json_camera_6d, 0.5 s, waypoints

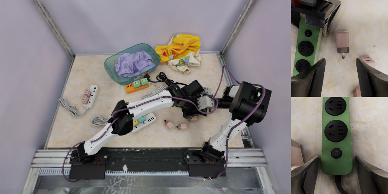R 313 61 915, -83 3 55, 31 -80 51, 62. L 251 82 818, 64 39 66, -5 88 -47, 52. Camera 857, -3 -49 -87
{"right": {"position": [0.313, 0.061, 0.915], "rotation": [-0.459, -0.594, -0.661, 0.305, -0.804, 0.510], "gripper": 0.062}, "left": {"position": [0.251, 0.082, 0.818], "rotation": [0.770, -0.262, -0.582, -0.054, 0.882, -0.469], "gripper": 0.052}}

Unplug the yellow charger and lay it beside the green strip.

{"right": {"position": [0.308, 0.034, 0.846], "rotation": [-0.553, -0.665, -0.501, 0.516, -0.746, 0.421], "gripper": 0.051}, "left": {"position": [0.107, 0.080, 0.807], "rotation": [0.899, -0.420, -0.126, 0.305, 0.805, -0.509], "gripper": 0.068}}
